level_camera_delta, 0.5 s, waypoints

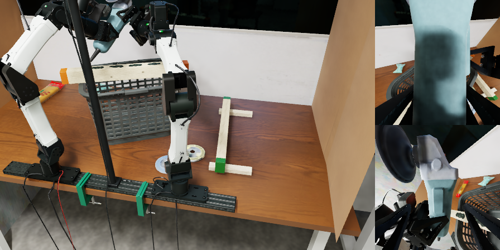R -228 340 1174, -80 1 60, 33 84 43, 94. L -291 383 1172, 48 50 71, 85 -7 -52, 56. Camera 853, 0 56 83, 100 -1 0

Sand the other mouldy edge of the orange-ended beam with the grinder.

R449506540498504501499 L499498499501500500460
